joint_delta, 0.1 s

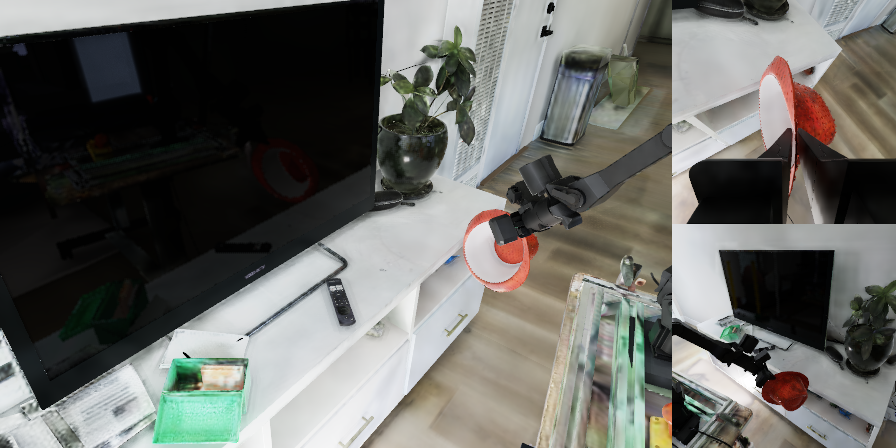R joints -34 94 39 6 21 6, 274 -262 373, 29 -64 -71, -78 -59 22, 3. Camera 345 737 944, 31 -79 -54, -93 -38 2

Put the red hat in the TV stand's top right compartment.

R485535540448479577497
